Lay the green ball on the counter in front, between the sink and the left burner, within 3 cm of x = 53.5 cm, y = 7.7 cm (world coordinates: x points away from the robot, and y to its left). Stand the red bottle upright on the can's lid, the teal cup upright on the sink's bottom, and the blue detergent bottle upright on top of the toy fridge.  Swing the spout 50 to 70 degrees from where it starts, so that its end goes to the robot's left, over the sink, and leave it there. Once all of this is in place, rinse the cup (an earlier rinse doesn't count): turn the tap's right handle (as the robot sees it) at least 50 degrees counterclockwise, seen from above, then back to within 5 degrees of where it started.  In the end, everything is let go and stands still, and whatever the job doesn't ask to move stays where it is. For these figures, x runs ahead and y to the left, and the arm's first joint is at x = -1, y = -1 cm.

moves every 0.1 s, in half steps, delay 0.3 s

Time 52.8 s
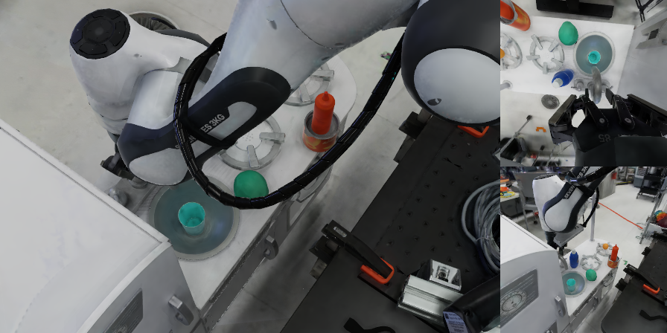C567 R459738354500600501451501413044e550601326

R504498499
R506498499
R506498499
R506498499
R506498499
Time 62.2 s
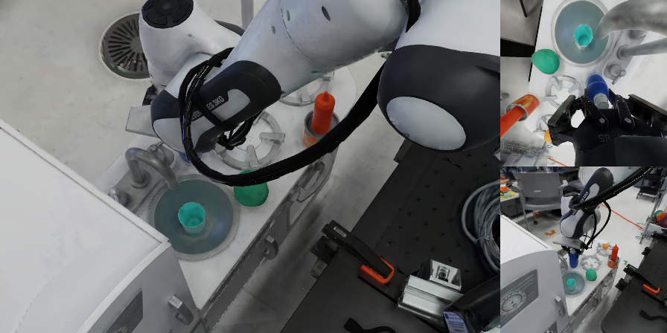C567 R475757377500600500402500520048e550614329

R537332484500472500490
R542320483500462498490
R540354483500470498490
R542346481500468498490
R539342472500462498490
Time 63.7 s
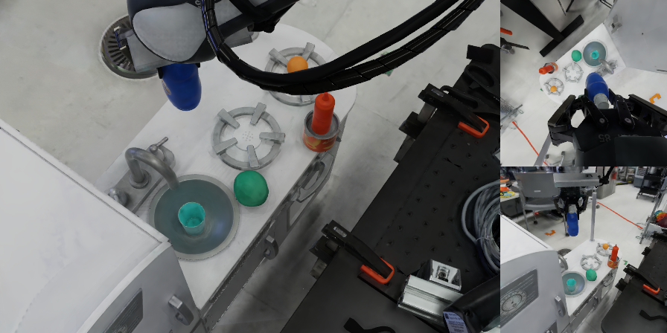C567 R476690368500600499407499463048e566563321

R495348404504454501490
R488360396504452499490
R483372389506452499490
R480398397506458499490
R476418408506462499490
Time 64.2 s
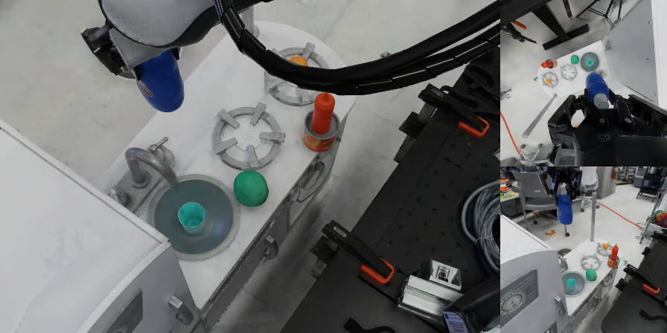C567 R470667353500600497421498439048e572554315

R474434420506466499490
R483452448506476499490
R479460447506478501490
R472468442506476501490
R464470431506474501490
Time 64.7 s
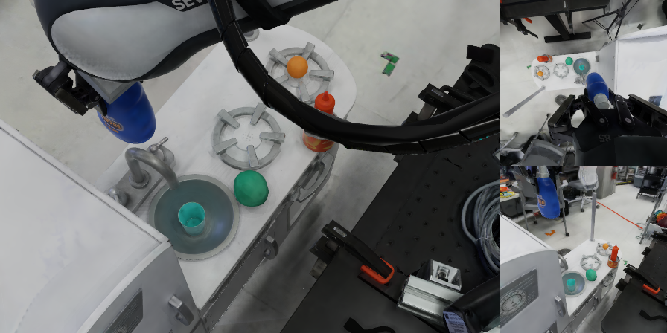C567 R464655334500600497438498422048e574550308

R469474444506480499490
R464484441506480499490
R458490440506478499490
R451494432506476501490
R459494446506482501490
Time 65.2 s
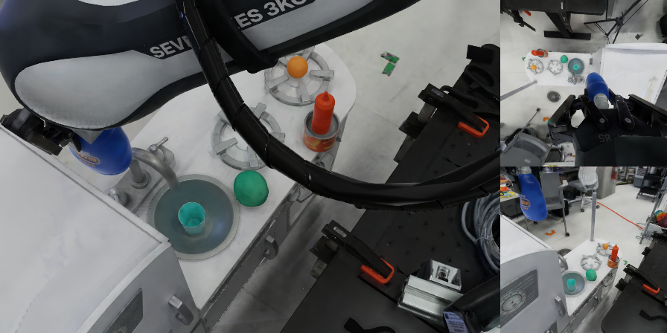C567 R458652322500600497449498414048e571551306

R460496448506482501490
R463496455506484501490
R465494457506484501490
R467492460506486501490
R471492466506486501490
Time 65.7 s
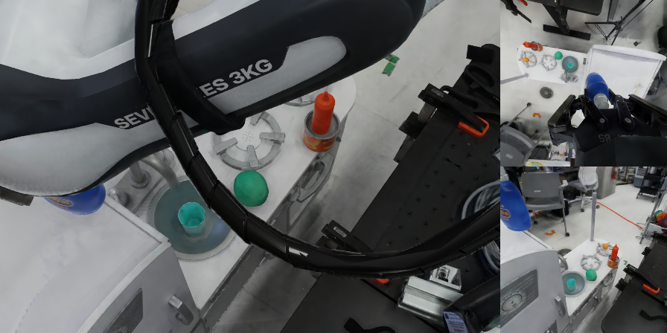C567 R452653312501600498459498409048e567554304

R478488476506490501490
R484492485506494501490
R489496492506496501490
R491498494506496501490
R493500495506496501490
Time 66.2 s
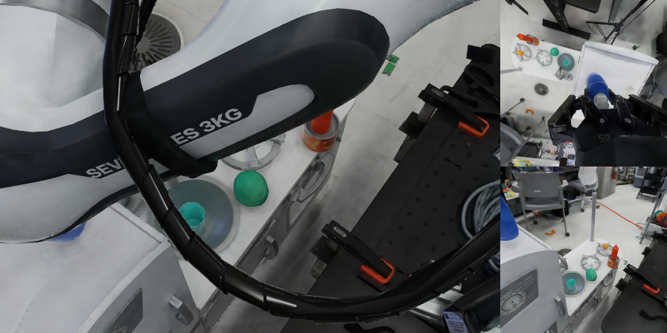C567 R447655305501600498466498406048e563558303

R491500492506496503490
R491500492506496503490
R491496492506498503490
R489490496505498505490
R489486496505498505490
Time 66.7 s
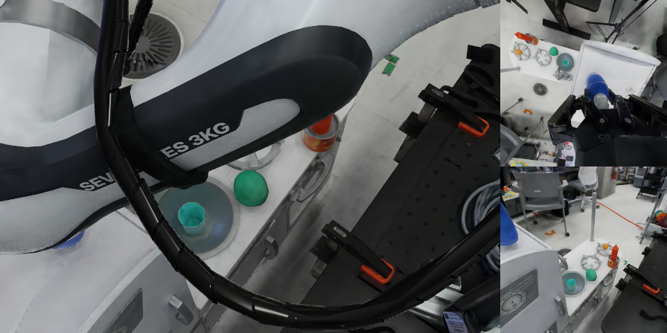C567 R446659304502600498467499406048e561560303

R490484498505498505490
R490482498505498505490
R490484498505498505490
R492484497505500505490
R496488497
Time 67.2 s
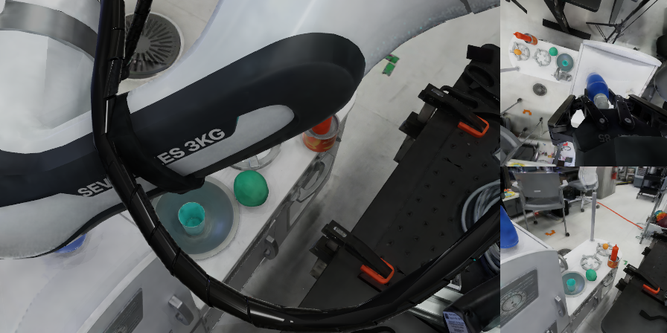C567 R446659303502600498468499405048e561560303

R502492500
R506494503
R508496503
R508496503
R508500503
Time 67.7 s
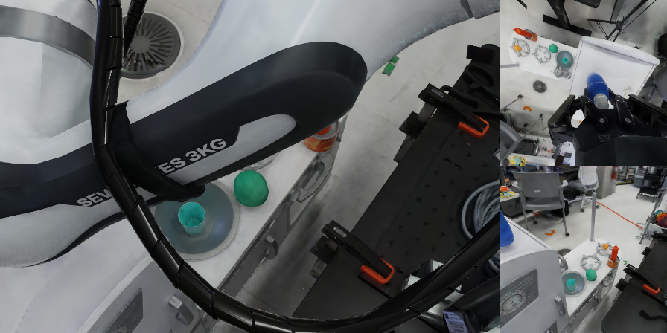C567 R444658303500600500469500405048e561560302

R509502504
R508502501
R506502501
hold
hold
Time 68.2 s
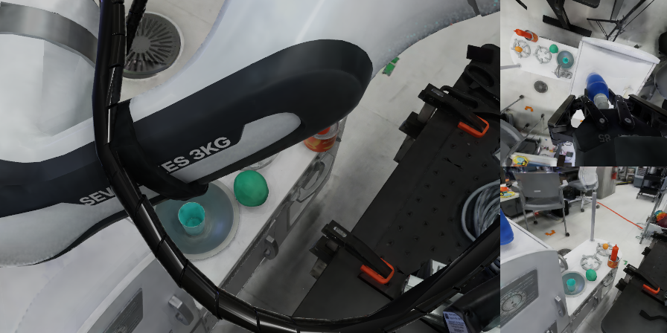C567 R445657303500600500468500405048e561559302

hold
hold
hold
R498508500
R498516500
